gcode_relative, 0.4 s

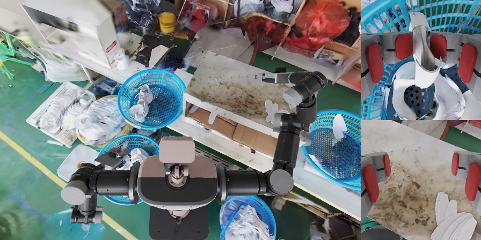R 544 -464 197, 67 0 -75, 0 -100 0, 106. L 365 437 -469, 66 -24 -71, -35 -94 -1, 14. Camera -165 -9 1028, 47 0 -88, 0 -100 0

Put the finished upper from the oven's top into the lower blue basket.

T1 G91 G1 X0.0 Y0.0 Z0.0 A0.0 B0.0 C0.0 S105.6
T2 G91 G1 X-5.4 Y-0.4 Z-27.0 A0.0 B-0.4 C0.0 S14.1
